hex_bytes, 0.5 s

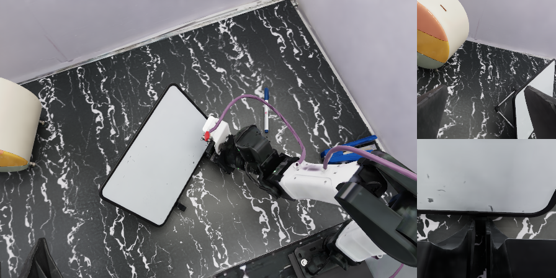R -2 773 245, -76 51 40, 47 0 88, 13. L -306 495 -11, -31 -7 95, 90 -33 27, 89. Camera 797, -1 94 35, 100 1 0

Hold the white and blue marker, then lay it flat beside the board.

7E07FF7387FD80782AA4C800800800800800800000
